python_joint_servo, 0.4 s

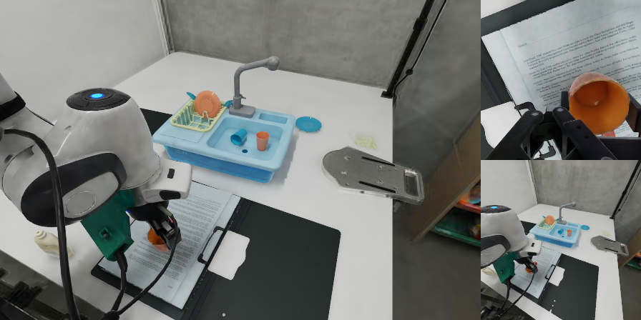R joints -13 31 -1 -146 0 178 8, 420 -102 64, 3 0 -100, 35 94 1, 57. Camera 223 -369 559, 67 29 -69, 39 -92 0
arm.servo_j([-0.234, 0.546, -0.016, -2.548, 0.004, 3.109, 0.132])
arm.gripper.move(0.057)

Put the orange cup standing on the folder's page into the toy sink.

arm.servo_j([-0.225, 0.399, -0.031, -2.622, -0.004, 3.045, 0.132])
arm.gripper.move(0.017)
